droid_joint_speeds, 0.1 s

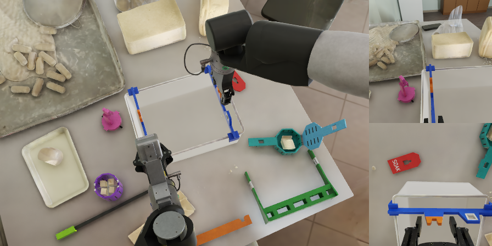R joints 112 27 -135 -75 -132 -34 -61, 492 -194 143, -1 0 -100, -100 9 1, 47. L joints -3 10 47 -116 -38 40 60, 435 17 119, 85 -6 -53, -8 -100 -1, 16. Camera 181 27 968, 30 -12 -94, -38 -93 0

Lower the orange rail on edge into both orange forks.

[0.16, -0.01, -0.01, 0.00, -0.01, 0.00, -0.17, 0.31, 0.20, 0.07, -0.03, -0.48, -0.07, 0.27, 0.22, 0.77]
